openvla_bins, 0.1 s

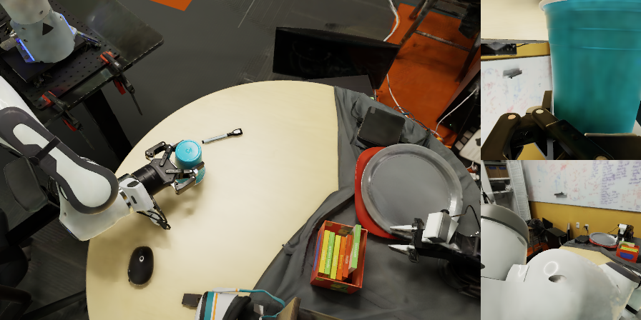R -124 -17 998, 75 -50 44, -65 -69 32, 78. Camera 966, 1 -46 -89

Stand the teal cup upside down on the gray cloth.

127 129 127 127 127 128 225
